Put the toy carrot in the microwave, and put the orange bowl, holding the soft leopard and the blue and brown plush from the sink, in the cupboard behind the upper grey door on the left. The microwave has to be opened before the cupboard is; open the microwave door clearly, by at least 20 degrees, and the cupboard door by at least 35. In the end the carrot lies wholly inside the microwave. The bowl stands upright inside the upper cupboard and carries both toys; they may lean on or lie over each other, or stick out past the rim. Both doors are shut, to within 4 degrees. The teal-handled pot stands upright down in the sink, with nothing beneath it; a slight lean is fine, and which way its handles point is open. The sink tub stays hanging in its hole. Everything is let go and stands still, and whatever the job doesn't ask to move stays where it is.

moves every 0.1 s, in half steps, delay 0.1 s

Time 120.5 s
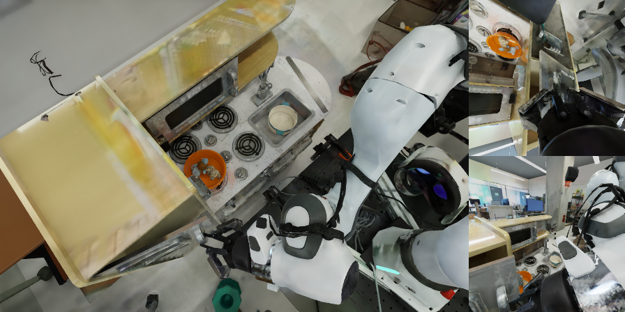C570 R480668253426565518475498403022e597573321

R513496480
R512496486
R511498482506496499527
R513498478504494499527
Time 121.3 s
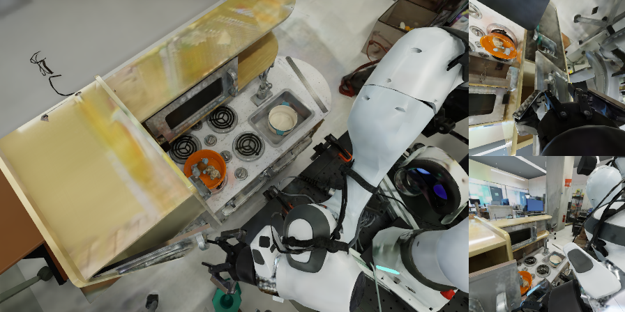C570 R481668246425565514480498402048e594571319

R505500503506494501500
R504502501506492501500
R504502501504494501500
R503502506
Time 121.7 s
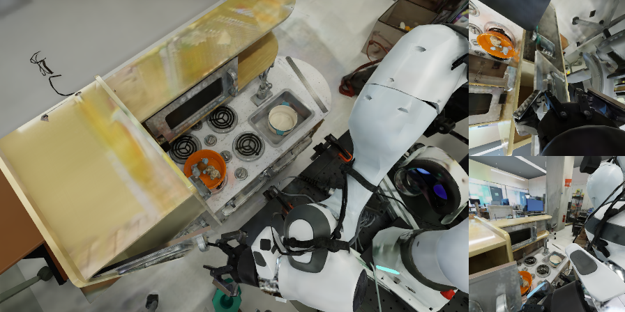C570 R482668244424565511485499401048e593569318

R502502510
R500502510
R500502510
R500502510
R500502510
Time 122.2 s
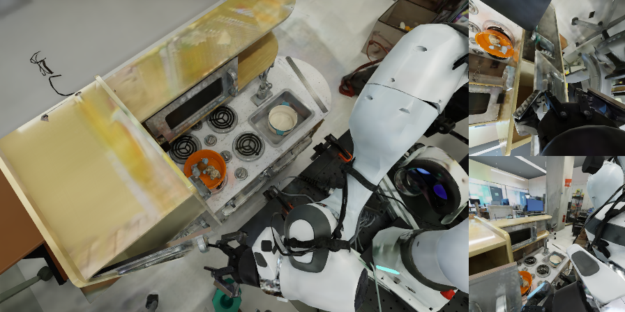C570 R482668244424564510486499401048e593569318

R500502510
R500500510
R499500508
R499498508
R499498506
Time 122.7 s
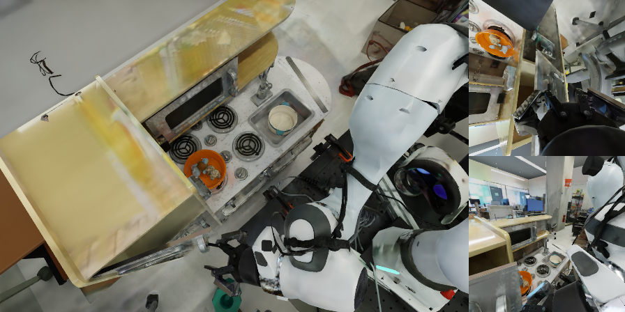C570 R482669244424564511486500401048e593569318

R501498506
R501498504
hold
hold
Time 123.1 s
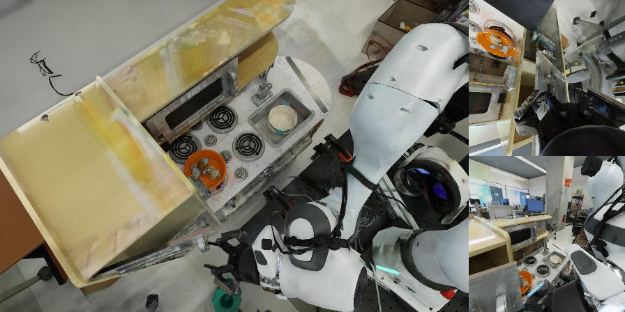C570 R482669245424564511485500401048e594569318

hold
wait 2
R514498498497502496482
R530498495493504495482
R537498506482508489485
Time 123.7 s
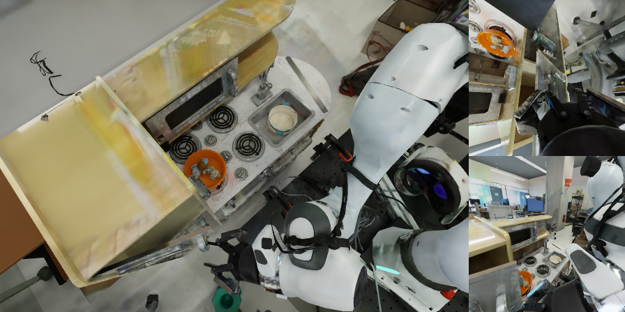C570 R482669245424564511485500401040e595568318

R541498518471512480495
R541498526462514476500
R538494532457516474500
R534494533455516475500
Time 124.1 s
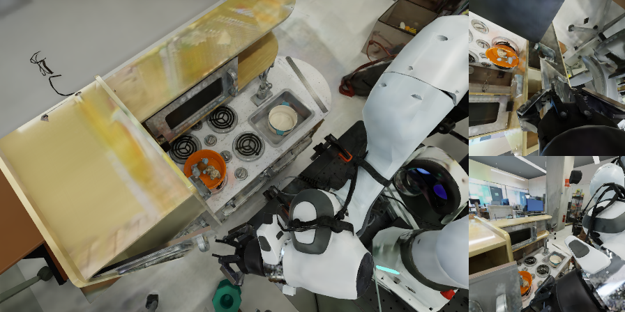C570 R489670250432573507477488403030e604568319

R527492532453516475500
R523490529453516475500e554488495
R521490529453516475500e545482491
R517494530454514479500
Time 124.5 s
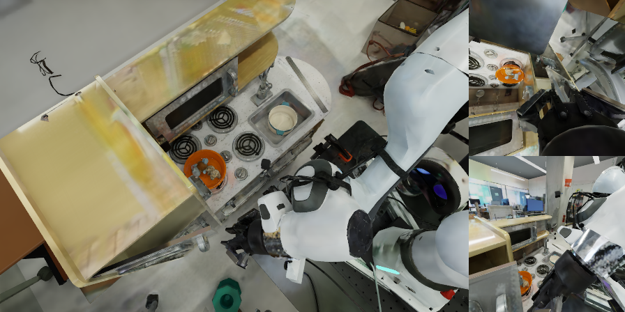C570 R494669256443582495465471411030e614568320

R513500532452512481500
R505510532450510490500
R495514531447510496500
R487516530445510501500
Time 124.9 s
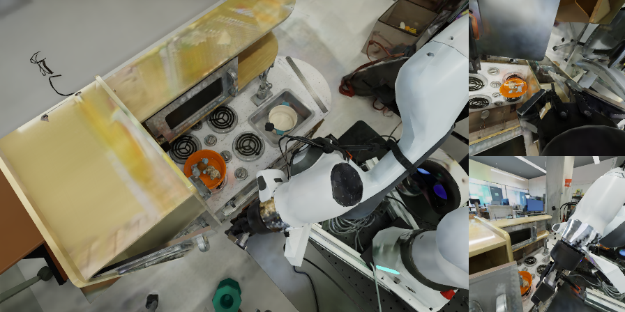C570 R496670262449583480457455422030e620568320

R480516526444508503500
R475514522442508505500
R473514519440508506500
R465512510447508509500
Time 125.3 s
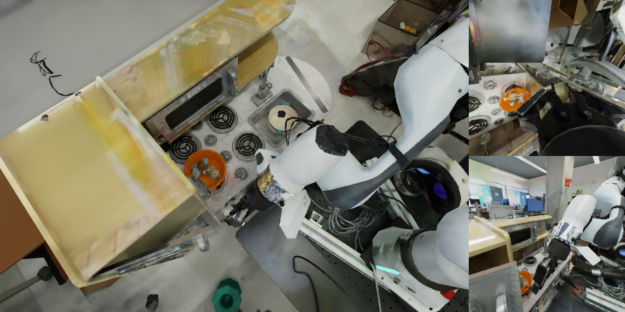C570 R495673268449578463452439437030e623575322

R455508499451508510500
R442504479463504510500
R430502465473502506500
R430504456482500503500
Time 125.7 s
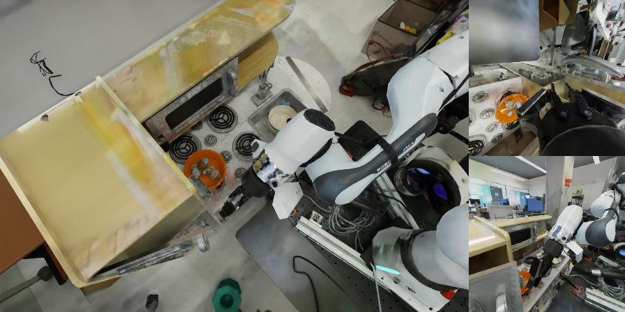C570 R490674270445568453453427450030e625587325

R432506456488498500500
R450508467491500497500
R466508479491502497500
R489506469487506492500
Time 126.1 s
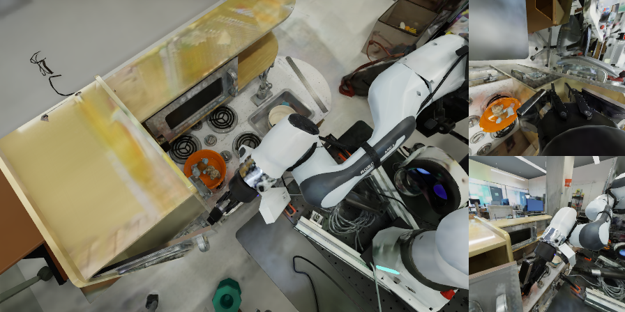C570 R484674266445567450454426451030e620591326

R505506453479508485500
R515508431474508478500e484518503
R522510411469508471500
R520508400479502473500
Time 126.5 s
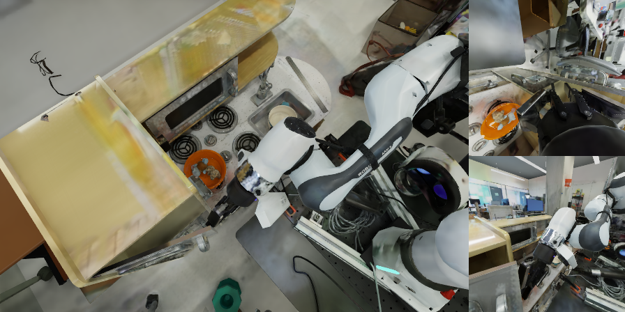C570 R485675261448568447447426458030e617591327

R516506394490494475500
R507506392500490478500
R502506396509486480500
R499506403512486484500
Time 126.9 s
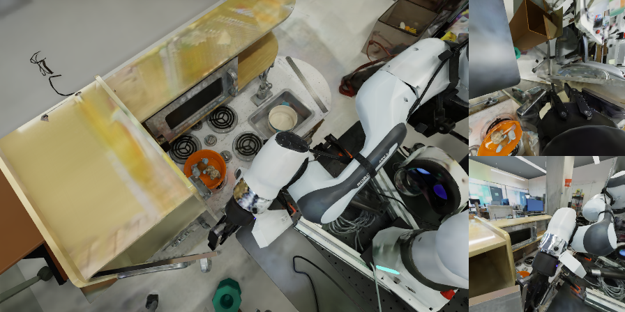C570 R486675248456569443443429459030e611591327

R496506413512488486500
R495508442511494490500
R492508453507496493500
R490508461505498493500e454494491
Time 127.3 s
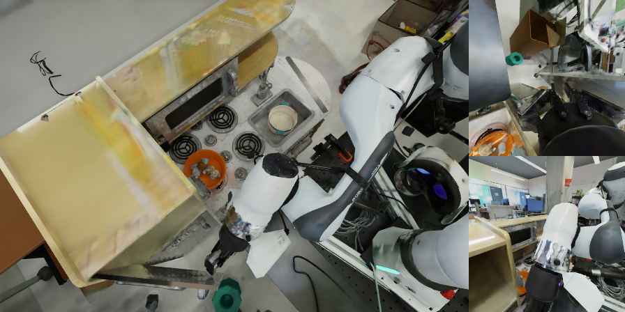C570 R486676235463573443443434451030e599586325

R488506461503498493500
R488506461503498493500
R489504469
R489504471
